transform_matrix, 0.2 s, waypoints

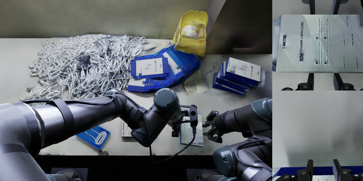R 242 -318 54, 3 21 -98, -99 13 0, 35. L 258 -195 51, -5 -36 -93, -99 13 1, 35. Camera 69 -1 768, 47 1 -88, 1 -100 -1
right matrix: -0.128 -0.991 0.027 0.242 -0.968 0.130 0.214 -0.318 -0.215 0.001 -0.977 0.054; gripper: 0.035
left matrix: -0.117 -0.992 -0.051 0.258 -0.924 0.127 -0.360 -0.195 0.363 0.006 -0.932 0.051; gripper: 0.035

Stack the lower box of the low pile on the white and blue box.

right matrix: -0.137 -0.990 0.030 0.245 -0.965 0.140 0.221 -0.308 -0.223 0.001 -0.975 0.056
left matrix: -0.131 -0.990 -0.057 0.262 -0.919 0.143 -0.366 -0.191 0.371 0.004 -0.929 0.054
